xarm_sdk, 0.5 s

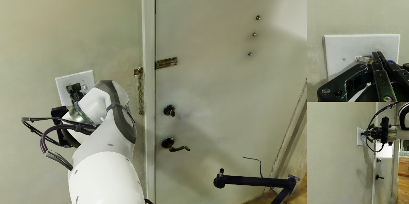R 696 3 614, 97 24 2, -2 -1 100, 0. Camera -130 -3 1146, 75 -26 -60, -33 -94 0
arm.set_servo_cartesian([695.7, 3.4, 614.4, 89.0, -0.3, 103.8])
arm.set_gripper_position(0)

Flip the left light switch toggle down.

arm.set_servo_cartesian([690.4, 3.3, 584.6, 90.1, 0.0, 104.3])
arm.set_gripper_position(4)
